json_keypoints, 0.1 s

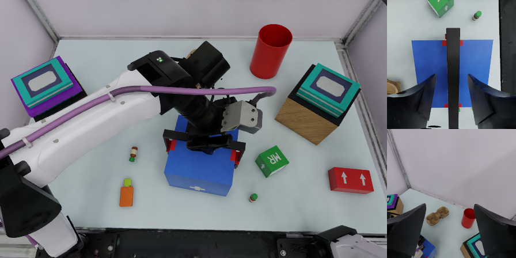R 273 -197 595, 90 41 12, 41 -91 6, 88. L 237 -36 188, -10 -55 -83, -99 16 2, 56. Camera 0 -2 707, 45 2 -89, 2 -100 -1
{"right": {"points": [164.5, -246.1, 580.7, 251.0, -147.6, 592.2, 294.9, -245.8, 598.6]}, "left": {"points": [249.6, 30.1, 287.2, 199.4, -29.4, 188.1, 274.8, -41.9, 187.0]}}

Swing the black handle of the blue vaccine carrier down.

{"right": {"points": [164.5, -246.1, 580.8, 250.9, -147.6, 592.3, 294.8, -245.8, 598.7]}, "left": {"points": [248.1, 31.4, 290.1, 198.7, -28.5, 191.1, 273.6, -40.8, 190.2]}}
